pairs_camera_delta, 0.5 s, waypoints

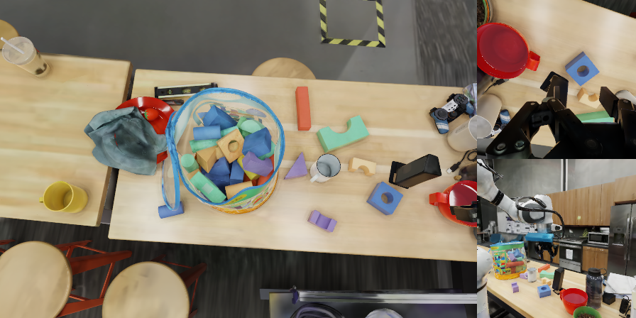R 541 117 728, -7 13 99, -98 18 -9, 56. Camera 992, 0 -26 -97

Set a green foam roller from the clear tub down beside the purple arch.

position x=-203 y=-61 z=-38 rotation rx=+4.5 ry=-14.3 rz=-27.2 grip=-3
